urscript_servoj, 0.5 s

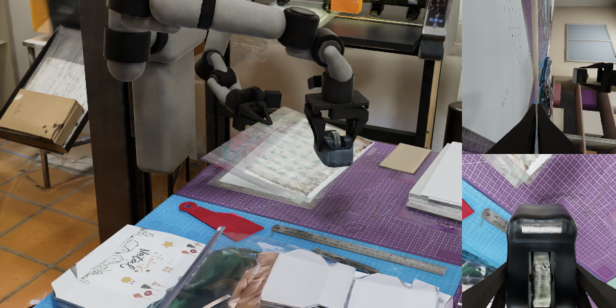R joints -90 60 -80 -94 4 -9 -77, 484 -228 168, 0 0 -100, 84 55 0, 55. L joints -17 92 -107 -147 105 -42 -39, 259 71 57, 83 -54 -14, 12 -7 99, 2. Torso joints 538. Base. Camera 747 -1469 738, -32 85 -43, 94 35 0
servoj([-1.5651, 1.0432, -1.3894, -1.6399, 0.0616, -0.1542, -1.3525]) # right
rq_move(99) # right
servoj([-0.2934, 1.6102, -1.8715, -2.5733, 1.8357, -0.7264, -0.6878]) # left
rq_move(251) # left
set_torso([0.538])
set_base([0.000, 0.000, 0.0000])

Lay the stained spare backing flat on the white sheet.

rq_move(215) # right
servoj([-0.4025, 1.5533, -1.9460, -2.5246, 1.8972, -0.7435, -0.6982]) # left
rq_move(181) # left
set_base([0.000, 0.000, 0.0004])
